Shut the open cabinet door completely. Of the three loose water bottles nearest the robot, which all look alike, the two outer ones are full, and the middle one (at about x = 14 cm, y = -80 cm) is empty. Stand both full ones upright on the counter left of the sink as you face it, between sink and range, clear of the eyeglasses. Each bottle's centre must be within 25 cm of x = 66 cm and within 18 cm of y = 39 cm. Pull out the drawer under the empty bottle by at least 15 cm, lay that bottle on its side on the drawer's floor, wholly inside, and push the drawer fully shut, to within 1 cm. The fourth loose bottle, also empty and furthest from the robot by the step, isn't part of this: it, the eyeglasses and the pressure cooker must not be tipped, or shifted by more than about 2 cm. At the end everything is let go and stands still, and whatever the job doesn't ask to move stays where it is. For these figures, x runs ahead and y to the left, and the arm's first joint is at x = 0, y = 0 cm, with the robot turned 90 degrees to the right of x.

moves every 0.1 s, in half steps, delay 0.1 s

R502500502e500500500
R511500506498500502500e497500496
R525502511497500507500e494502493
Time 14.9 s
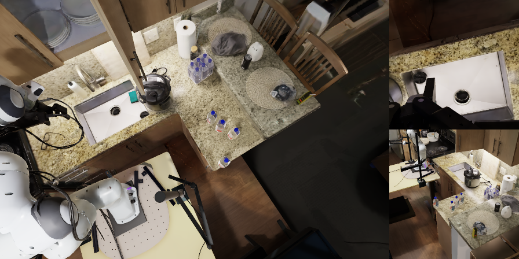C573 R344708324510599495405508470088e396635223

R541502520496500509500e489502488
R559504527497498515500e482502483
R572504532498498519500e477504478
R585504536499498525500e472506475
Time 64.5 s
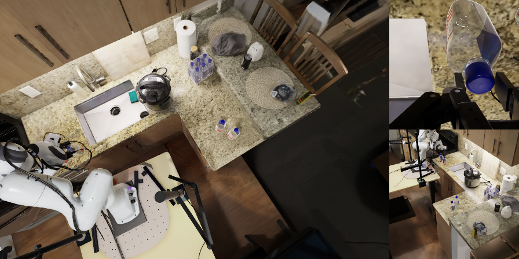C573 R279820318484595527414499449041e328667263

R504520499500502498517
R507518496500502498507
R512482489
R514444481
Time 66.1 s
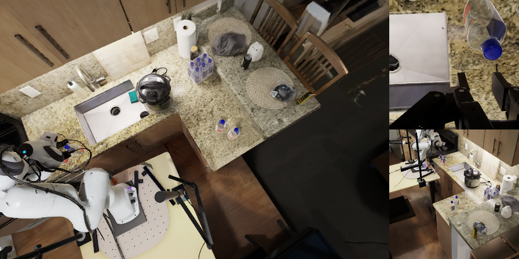C573 R292797316484594529413500451030e345648251

R510488488
R507490493
R501496496
hold
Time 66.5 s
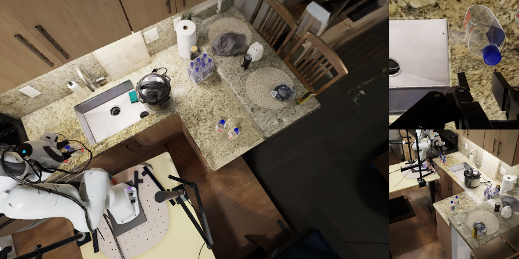C573 R293796314485595527413500450030e348646251

R498502502
R499504504
R499504504
R499504504
R499504504
R499504504
R499504504
R499504504
R499506506e493506504
R506514517499502496500e487510509
R517526531498504490500e482516520
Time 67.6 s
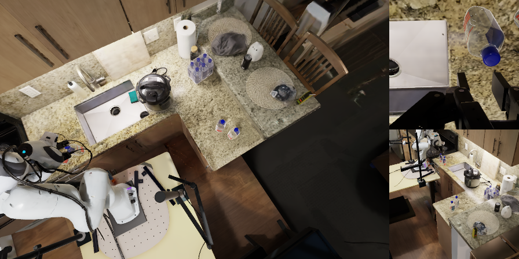C573 R294796314485595527413500450030e348646251

R533540552497506484500e472524534
R550554574496510478500e465534550
R572570592494514473500e460544565
R592584602493516467500e457556580
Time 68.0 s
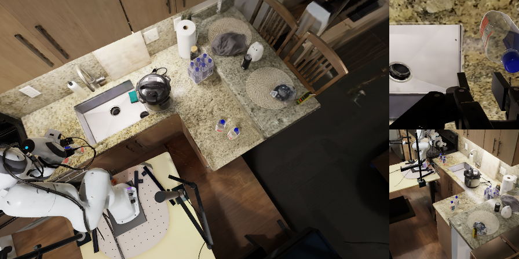C573 R300800320493596525413507451030e346649255

R616598609490518461500e456568597
R641610612489522457500e462580614
R668620613488524453500e473592630
R698624609488524449500e488602643
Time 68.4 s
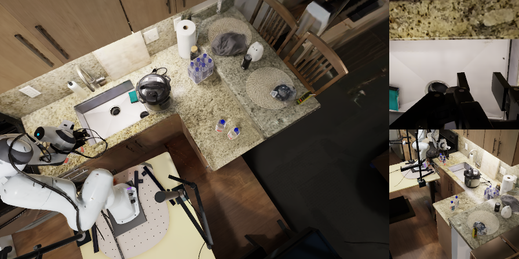C573 R321812335515597521413523457030e341657268

R725626601487526447500e509610653
R747626593489526445500e530618657
R670594561492520463500e527592615
R680592551495520464500e545596613
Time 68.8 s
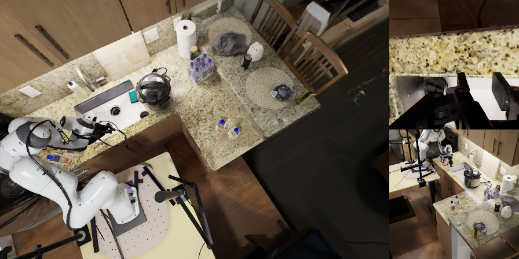C573 R358828350544589512418545464030e343670287

R702590540494520460500e564602612
R745592532492520453500e590614621
R778598523494522450500e619628625
R695580515498516468500e596600593
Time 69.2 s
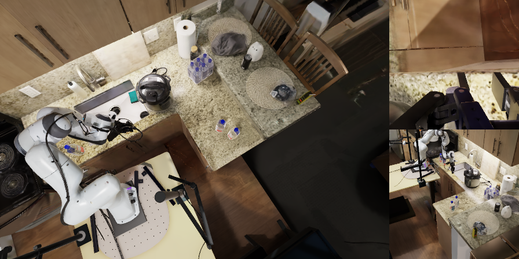C573 R393838355565576504429562467030e351683303

R691582506498516472500e608604580
R689578496500514469500e614604567
R709576484503512463500e630612557
R718582470503512467500e645618550
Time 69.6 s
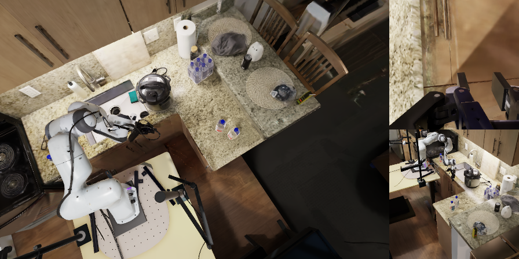C573 R429847355579561497441575469030e367697316

R710588459504512471500e652618536
R689584455507510476500e645612521
R657578458510508480500e632602508
R625568462511506483500e612588498
